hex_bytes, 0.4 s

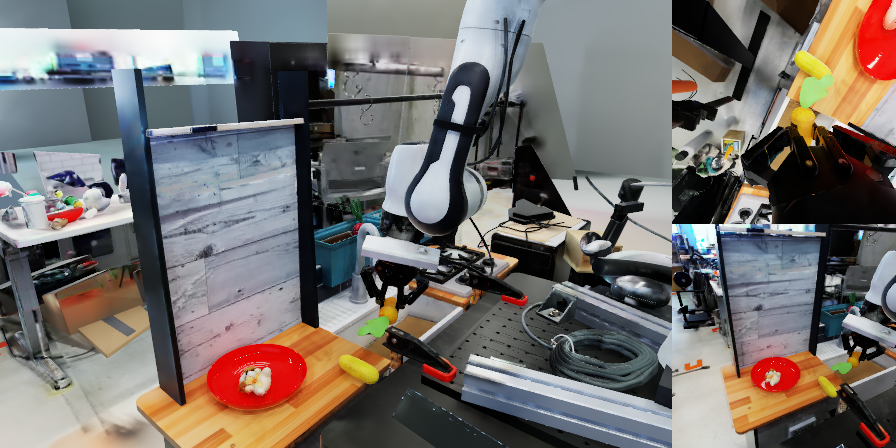R 107 441 802, -11 99 2, -96 -11 24, 25. Camera 635, 0 30 95, 100 0 0

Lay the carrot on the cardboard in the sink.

5F96F17BD7BF81479FFFF
